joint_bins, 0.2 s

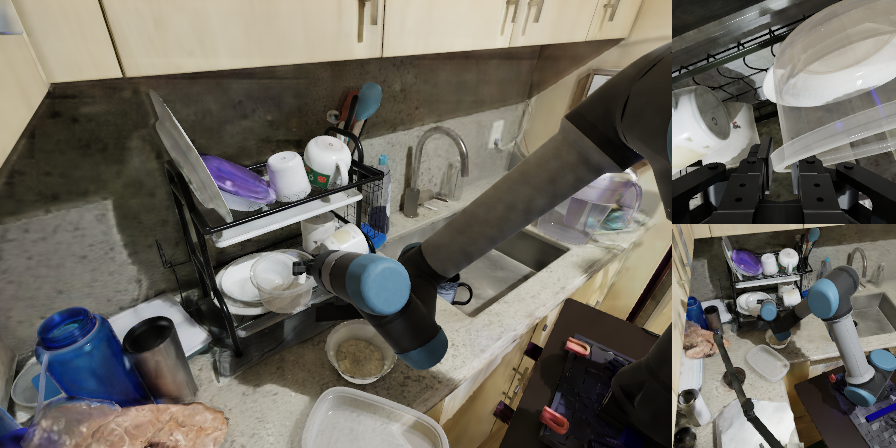R joints -146 -58 112 -194 -129 224, 562 357 202, 85 -19 -50, 34 91 23, 13. Camera 103 652 632, 67 -52 -52, -62 -78 -1

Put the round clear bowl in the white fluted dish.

120 138 107 137 134 122 1
